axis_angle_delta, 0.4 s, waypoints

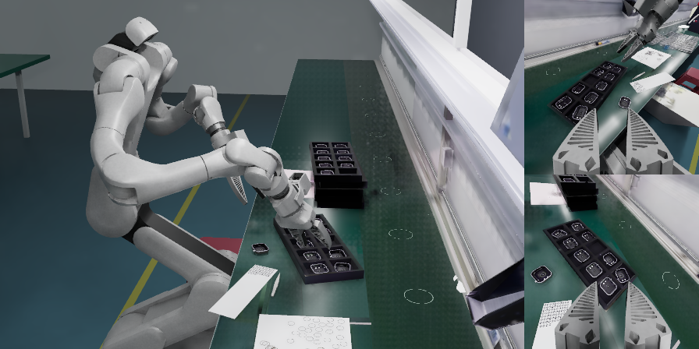R 529 -220 109, 39 45 -80, 88 -45 17, 66. L 326 35 132, 51 -49 -70, -67 -74 3, 68. Camera 542 -1766 870, -10 93 -34, 99 10 0

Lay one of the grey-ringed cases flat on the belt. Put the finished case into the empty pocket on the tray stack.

right position: 5.2 0.2 -0.7; rotation: -0.44 0.24 0.87 13.2; gripper: 5.3
left position: 0.1 -4.2 -3.0; rotation: 0.54 0.27 -0.80 17.1; gripper: 5.5
